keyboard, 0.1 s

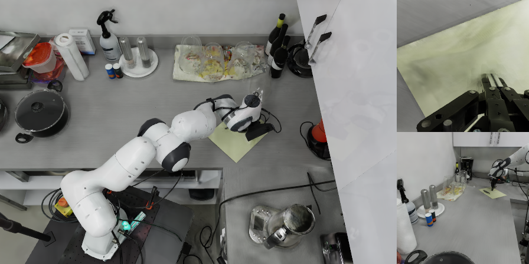R 255 1459 743, 9 99 7, -91 11 -39, 1. Camera 1474, 0 89 45, 100 0 0

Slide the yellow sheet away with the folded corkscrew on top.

> a12 w3 j1 x1
